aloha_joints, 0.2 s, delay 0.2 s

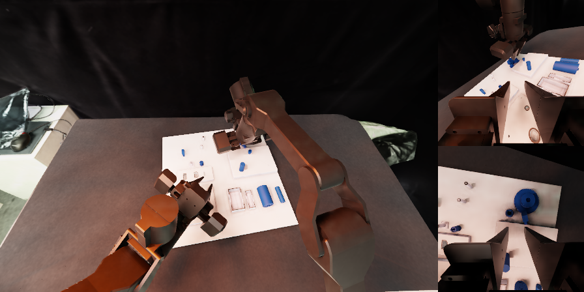R joints 16 139 130 -62 2 -2, 527 -108 68, 31 5 -95, 28 -96 5, 27. L joints -36 94 35 37 -6 18, 367 6 109, 82 -46 -35, -57 -76 -33, 25. Camera 164 -24 556, 59 -2 -81, -2 -100 1
[-0.631, 1.632, 0.618, 0.654, -0.105, 0.317, 0.29, 0.276, 2.430, 2.266, -1.086, 0.036, -0.026, 0.31]

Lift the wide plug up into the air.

[-0.631, 1.632, 0.618, 0.654, -0.105, 0.317, 0.30, 0.278, 2.455, 2.291, -1.077, 0.078, -0.126, 0.31]
